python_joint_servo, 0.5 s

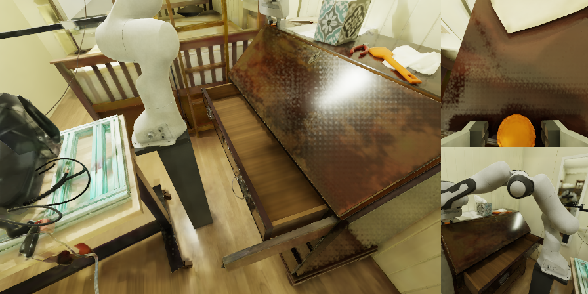R joints 53 41 -30 -83 18 132 58, 664 378 529, 25 4 -97, 14 -99 0, 47. Camera 64 -644 772, 15 70 -70, 95 -30 -9
arm.servo_j([0.931, 0.723, -0.521, -1.444, 0.321, 2.310, 1.014])
arm.gripper.move(0.047)

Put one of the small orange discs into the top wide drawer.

arm.servo_j([0.934, 0.716, -0.521, -1.454, 0.319, 2.311, 1.014])
arm.gripper.move(0.046)
